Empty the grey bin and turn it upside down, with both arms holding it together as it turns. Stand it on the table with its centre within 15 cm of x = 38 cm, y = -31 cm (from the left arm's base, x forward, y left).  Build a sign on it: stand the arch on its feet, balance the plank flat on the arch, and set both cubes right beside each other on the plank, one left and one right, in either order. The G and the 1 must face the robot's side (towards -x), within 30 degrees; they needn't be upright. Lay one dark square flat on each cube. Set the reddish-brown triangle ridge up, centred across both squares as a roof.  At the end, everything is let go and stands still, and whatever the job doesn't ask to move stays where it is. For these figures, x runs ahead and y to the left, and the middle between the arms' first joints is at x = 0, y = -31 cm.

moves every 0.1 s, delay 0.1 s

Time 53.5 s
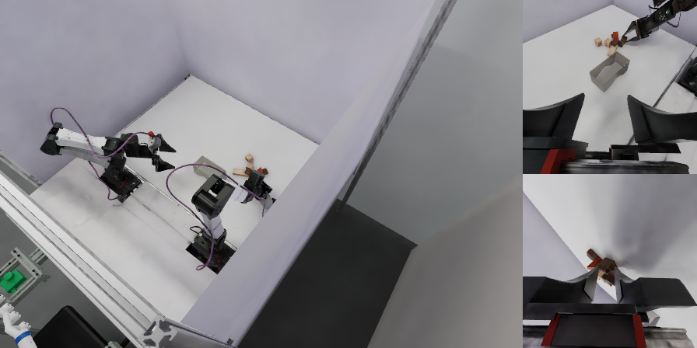C558 R499816440537575554442565450028 L403781452596525511511500401090

R498502498499500501488
R498503497499500501488
R498503497498500501488
R498505495497501501490
R498505495497501502491
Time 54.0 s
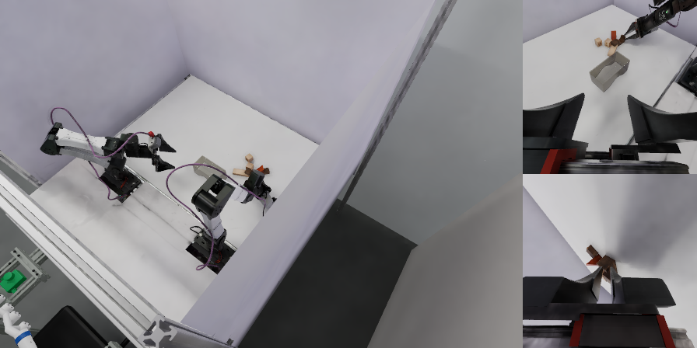C558 R500815441537574556443566451016 L403781452596525511511500401090

R498505495497501502491
R498507494497501502494
R497507494497500502495
R497506495497500502495
R492495490497497497504
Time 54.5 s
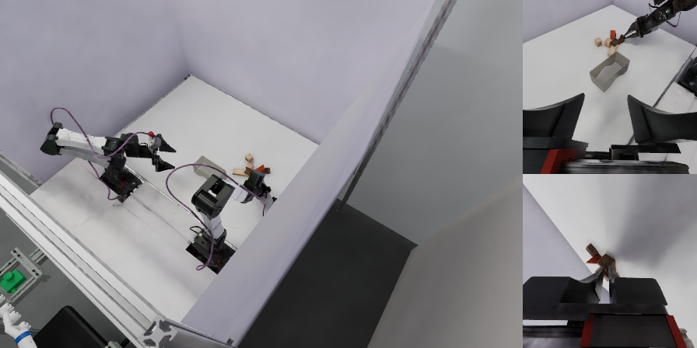C558 R500815441538574556443566452010 L403781452596525511511500401090

R486483486497493492500
R488478490500484480500
R494473499505477470504
R502470510509470461500
R506464516513466455504
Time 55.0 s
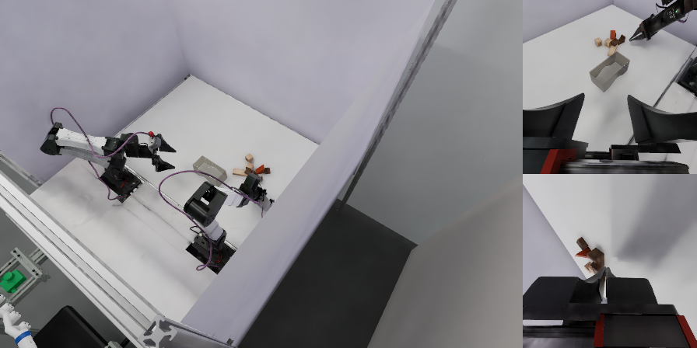C558 R494816433537574556461567437000 L403781452596525511511500401090

R507458519516464452504
R509452520519463451500
R508450520519463450500
R507450519519462449500
R504455517518462450500
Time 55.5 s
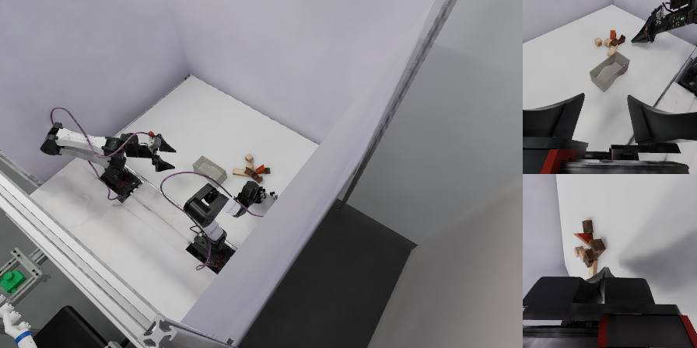C558 R493813432537555575517575437000 L403781452596525511511500401090

R502459514517461450500
R501460512517461450500
R500460510517460450500
R498461508516460450500
R497464506516460450500
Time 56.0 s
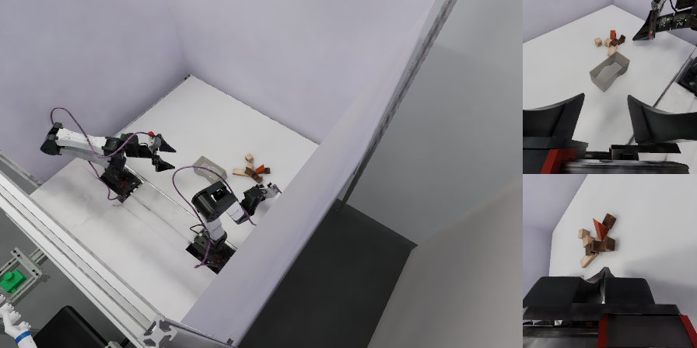C558 R494811431520537591567562459000 L403781452596525511511500401090

R497467506516460451500
R498469505515460451500
R503467506516462452500
R505467506516464453500
R506475506515471459500
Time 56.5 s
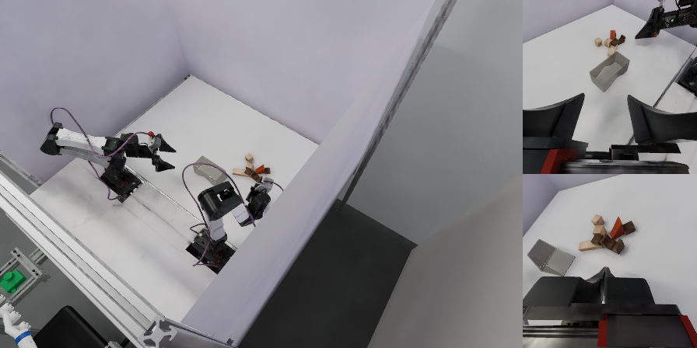C558 R494808429495526596596529497000 L403781452596525511511500401090

R506482507513477465500
R505492507510485477500
R505500506508491486500
R506496506508494490500
R507488507509495490500
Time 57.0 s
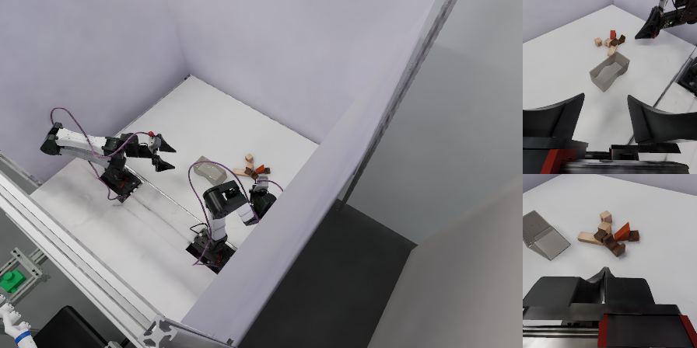C558 R494812429484525595598514513000 L403781452596525511511500401090

R508479508510495488500
R508477509510495488500
R508478508510496488500
R508478508510496488500
R508479508509497489500
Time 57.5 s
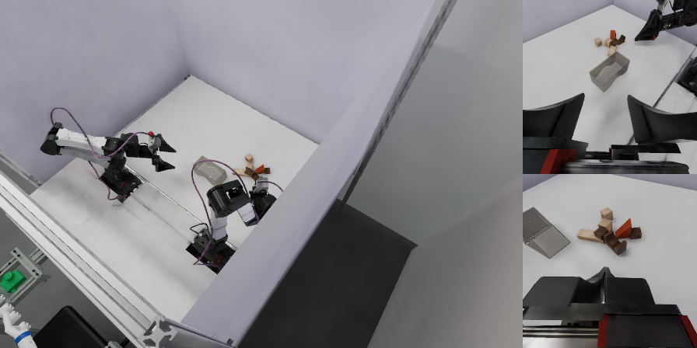C558 R494811429483523596598511515000 L403781452596525511511500401090

R508482507507497491500
R507486505505499492500
R505491503504500494500
R503495501502500496500
R501498500
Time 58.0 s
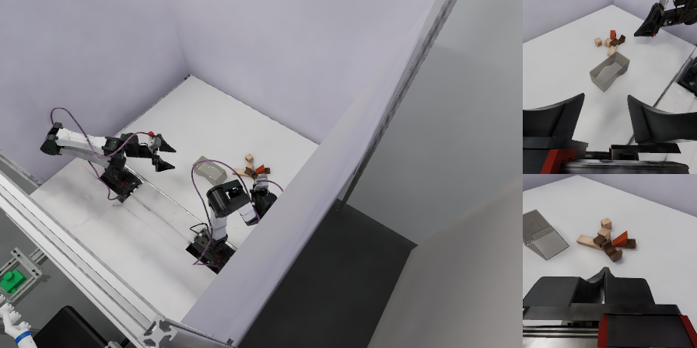C558 R496807431482518597598501518000 L403781452596525511511500401090

hold
R499502499
R499502499
R499503499
R499503499
R499503499
R499503499
